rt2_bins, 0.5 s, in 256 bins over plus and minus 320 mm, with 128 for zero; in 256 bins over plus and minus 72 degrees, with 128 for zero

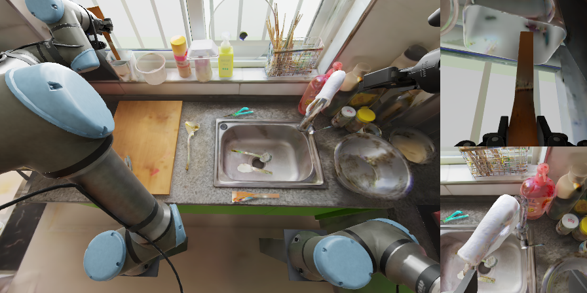R 376 -369 609, 52 1 -85, 0 -100 -1, 88. L 787 491 496, 73 13 -67, -22 97 -5, 31. Camera 51 -1 941, 44 2 -90, 2 -100 -2

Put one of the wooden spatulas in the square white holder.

0 128 128 128 128 128 128 0 128 128 117 128 128 128 255
